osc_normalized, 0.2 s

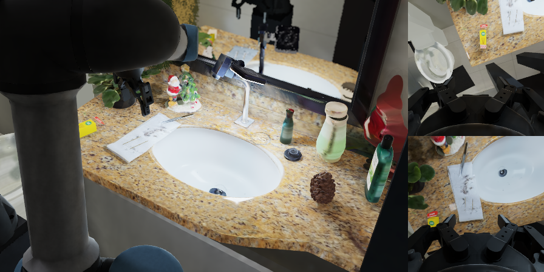R 432 146 153, 6 -2 -100, -28 -96 0, 85. L 306 402 260, -1 0 -100, -32 -95 0, 85. Camera -305 -554 852, 65 43 -62, 55 -83 0

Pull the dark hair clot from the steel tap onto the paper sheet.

done
